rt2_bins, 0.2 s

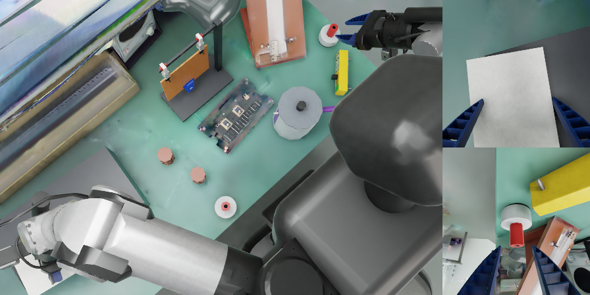R 307 -428 93, 64 13 -76, -19 98 0, 46. L 375 589 108, 8 47 -88, 95 -30 -8, 101. Camera 124 212 1202, 14 -13 -98, -67 -74 0

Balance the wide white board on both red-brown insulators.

0 128 128 128 128 128 128 140 131 127 133 128 128 128 4
